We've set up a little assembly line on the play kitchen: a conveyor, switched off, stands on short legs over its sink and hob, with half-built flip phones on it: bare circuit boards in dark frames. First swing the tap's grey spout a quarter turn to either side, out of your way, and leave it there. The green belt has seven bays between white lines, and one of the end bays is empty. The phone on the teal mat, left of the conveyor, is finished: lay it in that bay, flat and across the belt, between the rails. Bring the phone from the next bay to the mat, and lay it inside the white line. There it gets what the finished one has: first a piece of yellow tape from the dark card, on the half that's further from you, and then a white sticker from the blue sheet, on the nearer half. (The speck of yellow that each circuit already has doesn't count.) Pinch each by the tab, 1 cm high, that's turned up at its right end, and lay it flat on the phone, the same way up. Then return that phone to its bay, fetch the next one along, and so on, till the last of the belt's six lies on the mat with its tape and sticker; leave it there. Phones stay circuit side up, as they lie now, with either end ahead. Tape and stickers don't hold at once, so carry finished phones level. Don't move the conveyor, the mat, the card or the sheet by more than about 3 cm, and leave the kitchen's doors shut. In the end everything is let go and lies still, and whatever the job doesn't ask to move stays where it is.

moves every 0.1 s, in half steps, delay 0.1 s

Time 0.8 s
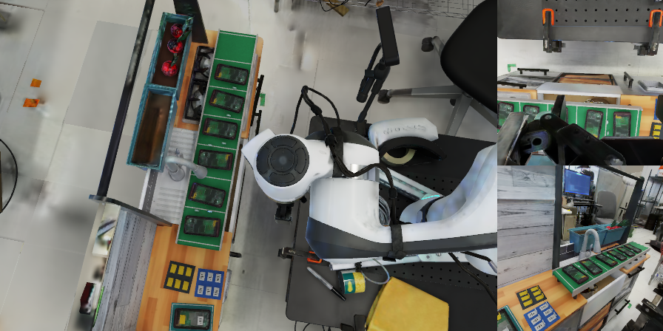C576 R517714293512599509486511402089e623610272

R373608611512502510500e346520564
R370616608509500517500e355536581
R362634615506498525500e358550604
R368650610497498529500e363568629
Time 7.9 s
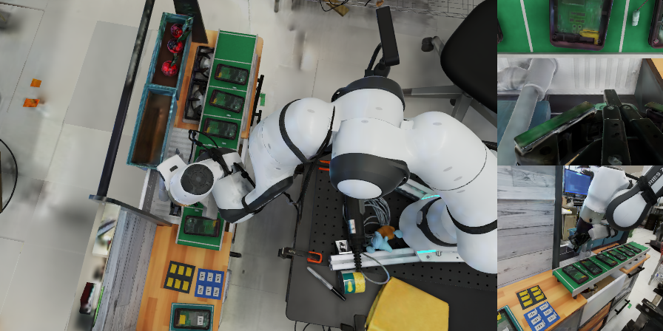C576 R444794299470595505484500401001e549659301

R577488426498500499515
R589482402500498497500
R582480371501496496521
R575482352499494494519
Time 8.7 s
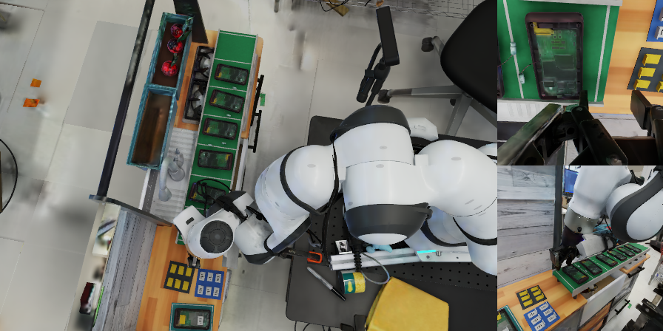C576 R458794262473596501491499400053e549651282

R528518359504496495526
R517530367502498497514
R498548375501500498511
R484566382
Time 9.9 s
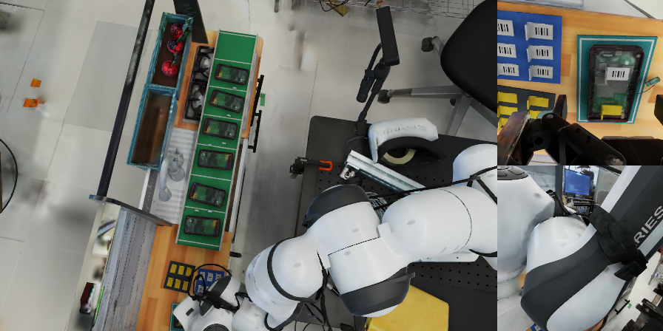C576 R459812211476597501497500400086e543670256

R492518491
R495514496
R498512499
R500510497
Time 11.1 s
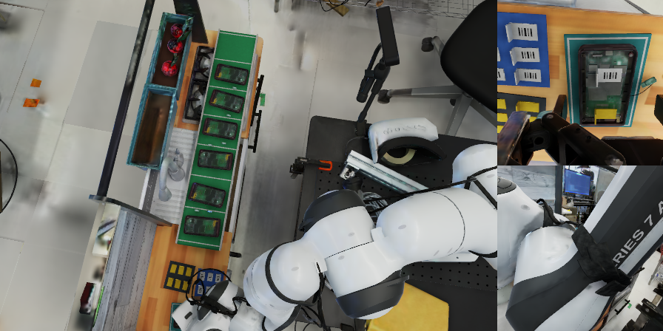C576 R457814209476597501493500400086e543674255

R500498503
R500498503
R500498503
hold
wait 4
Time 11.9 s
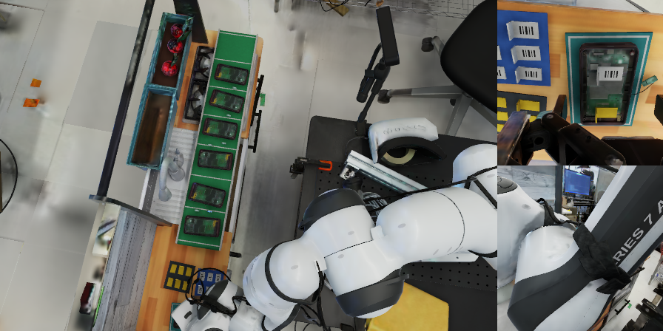C576 R457814210476597501494500400086e542674255

hold
R504504501
R507508501
R513518503
R519530502
R524538502
R526542500
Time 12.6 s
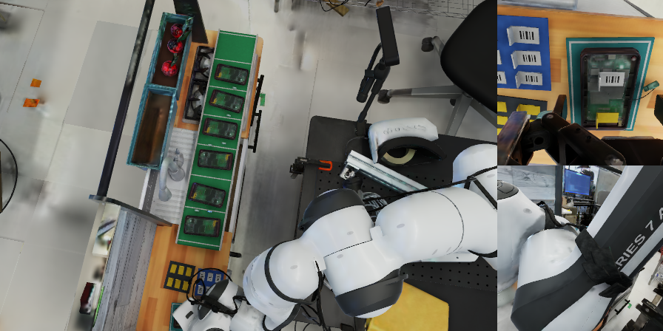C576 R458816210477597502493500400086e542675255

R520534498
R512526497
R504514498
R500506497
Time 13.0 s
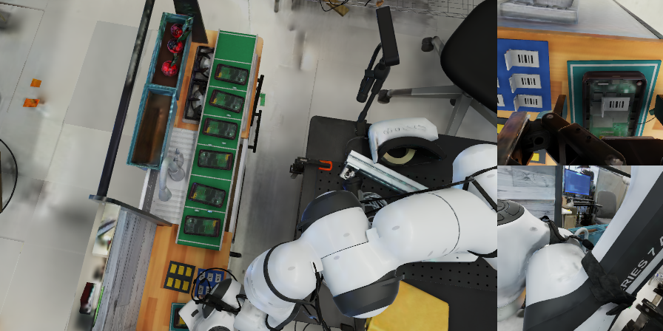C576 R462821210478598502493500400086e542677255

R497502498499500504493
R497500498499500504493
R497500498499500504488
R498500499500500503494
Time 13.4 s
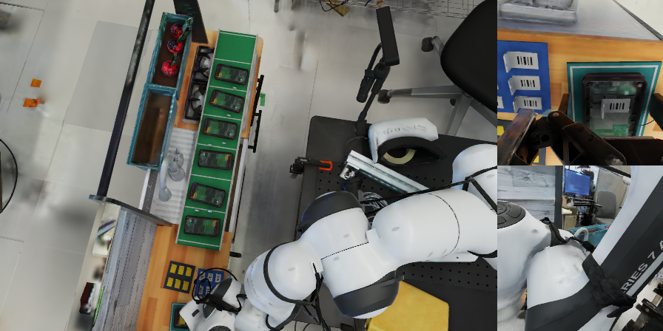C576 R461821210477597501493500400079e542678254

R501502498500500503488
R504500498500500500493
R503500500500500500487
R503500502500500500493
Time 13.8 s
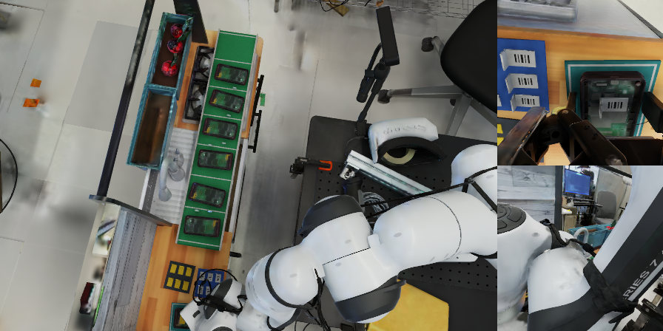C576 R461821209476597502493500400067e542678253

R502498501498500499487
R502498501498500499493
R502496501500500497460
R502496501501500498460
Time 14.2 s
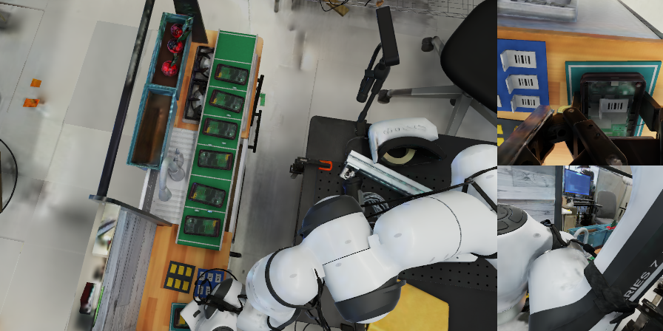C576 R461822210476597502494500400059e542678253

R502490501501500498460
R502484501501500498460
R502468501
R502450501
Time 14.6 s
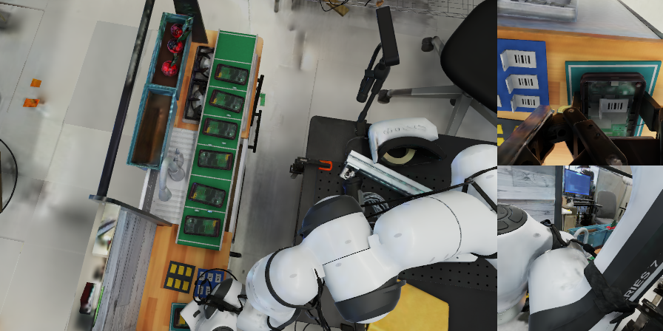C576 R461821210475597502494500400059e543677253

R503428505
R510414510
R516406528
R522402546
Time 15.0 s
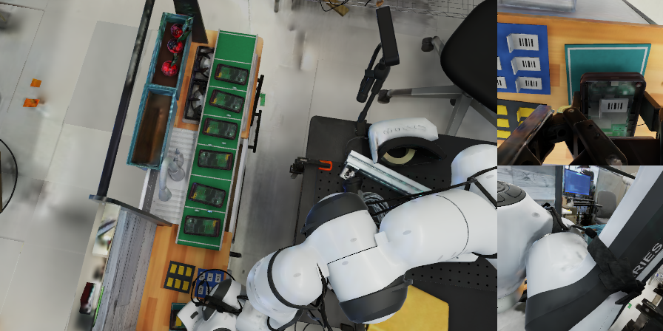C576 R460814209474596501493499400059e544671254

R525402568502502494490
R528402584502500494490
R529410585502498494490
R532416579502498494490
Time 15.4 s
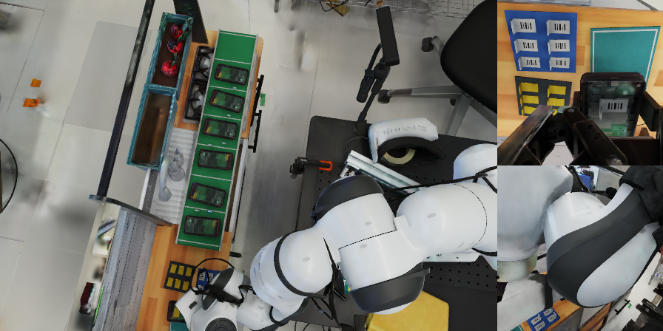C576 R460801218474597502491500400059e546660259

R529432557499496494490
R526448538
R522466517
R516480505
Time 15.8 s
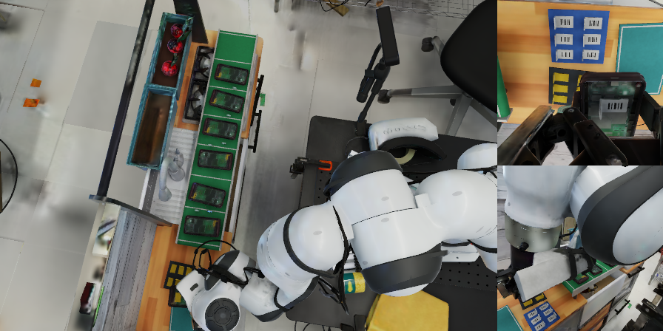C576 R463792228475597502491500400059e549651266

R510488498
R505490497
R502488497
R501488498
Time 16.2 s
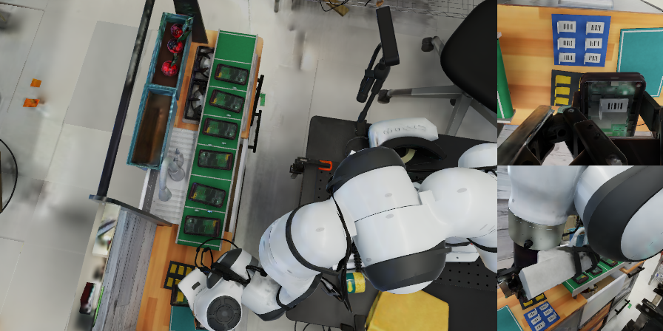C576 R464792228476597502492499400059e550649266

R500490503
R502494504
R503498505
hold
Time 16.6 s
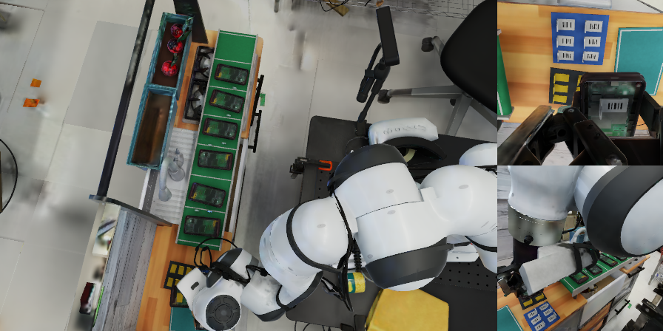C576 R464790228476597501493499400059e550649267

hold
hold
hold
R499500502e501500496
R497500507e501500498
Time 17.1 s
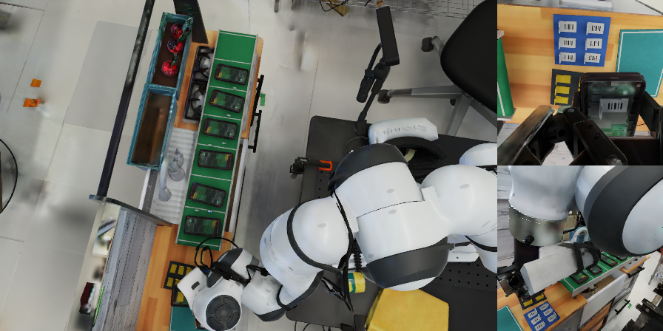C576 R464790228476597501493500400059e550648268

R498500519501500498490e500498503
R497500533500500497490e502496507
R496500550498500496490e503494512
R493500566498498496490e503492518
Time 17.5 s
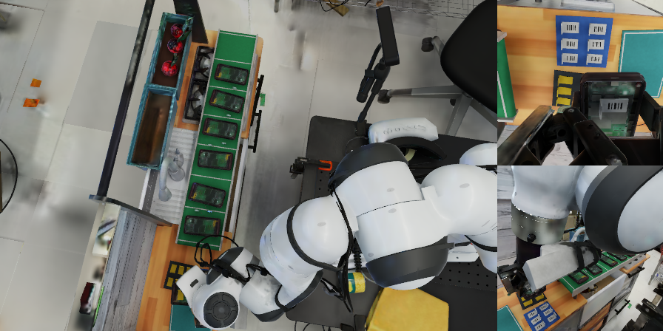C576 R464790230478598501492499400059e551648268

R493500576497498498490e504490521
R492498586496498499490e504490524
R493498592494498501490e506488525
R494496600494498501490e507488526
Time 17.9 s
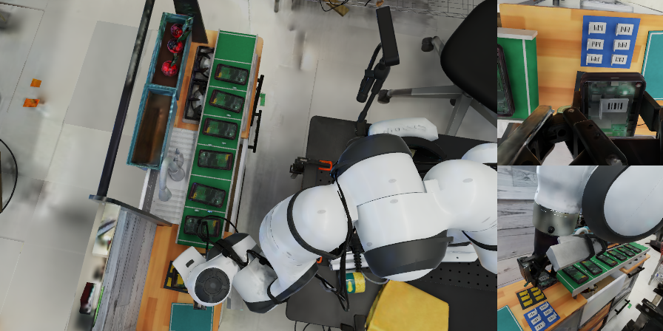C576 R464791241482598499493498400059e551647272

R495496609493498502490e507486529
R496494617495500503490e509486530
R500494625497500507490e509486530
R503494631498500509490e512486530
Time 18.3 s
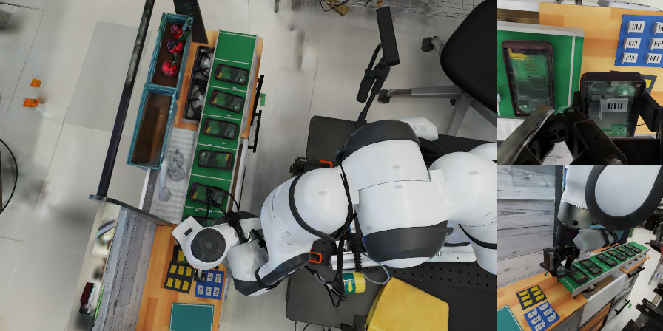C576 R464791258485599495493494400059e552645276

R509494636500502510490e512486530
R514494639502502510490e513486528
R518492640504502511490e513486528
R524492640505504509490e513486526
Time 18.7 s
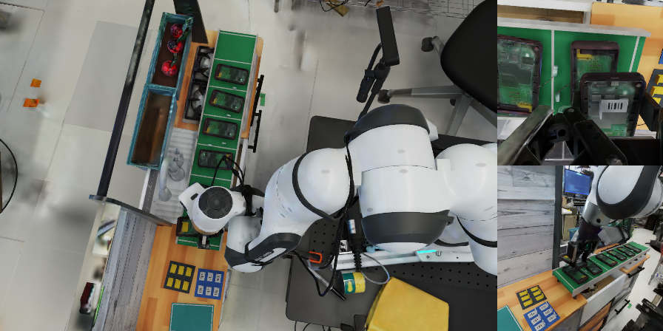C576 R466791278483598494493492401059e553643281

R528490635507504511490e514486524
R532490630510504510490e514486521
R535490623511504509490e512488520
R537490614512504507490e512488517
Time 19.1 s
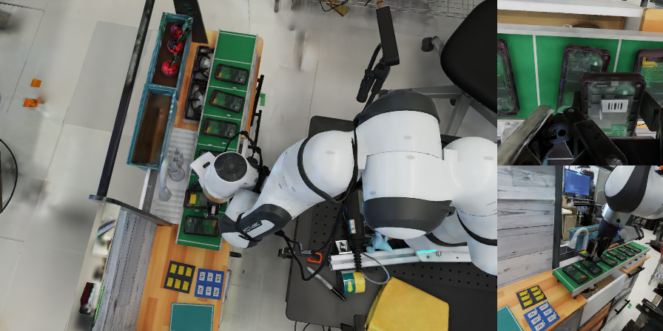C576 R472791298480598495491493401059e555642286

R537490604512504507490e510490516
R533490593512504507490e510490513
R527490578511502506490e508492509
R521490563509502505490e507494508
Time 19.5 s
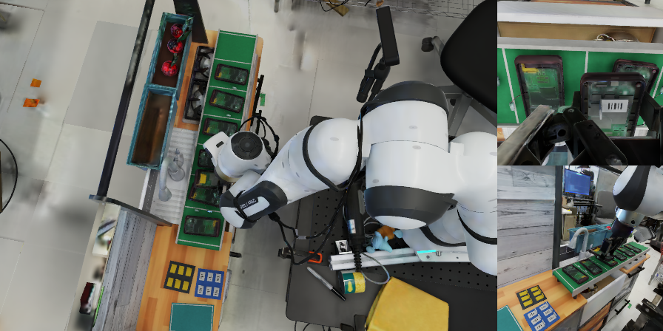C576 R479791312478598498489496401059e557640289

R511490547509502505490e505496504
R501488534509502505490e503496500
R496490525507502503490
R494490521507502503490
